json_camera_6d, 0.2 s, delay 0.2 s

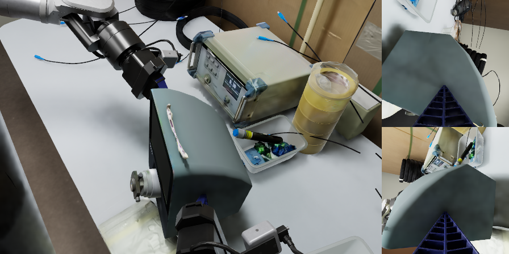R 23 123 522, 11 -47 87, 32 85 42, 0. L -35 -36 661, 67 74 -9, 42 -47 -78, 0. Camera 718, 0 -63 -78
{"right": {"position": [0.023, 0.123, 0.522], "rotation": [0.940, -0.234, -0.247, 0.321, 0.850, 0.417], "gripper": 0.000}, "left": {"position": [-0.035, -0.036, 0.661], "rotation": [0.618, -0.480, 0.623, 0.417, -0.472, -0.777], "gripper": 0.000}}

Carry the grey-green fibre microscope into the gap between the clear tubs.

{"right": {"position": [0.049, 0.126, 0.489], "rotation": [0.943, -0.147, -0.299, 0.273, 0.855, 0.440], "gripper": 0.000}, "left": {"position": [-0.013, 0.009, 0.598], "rotation": [0.677, -0.424, 0.602, 0.369, -0.512, -0.776], "gripper": 0.000}}
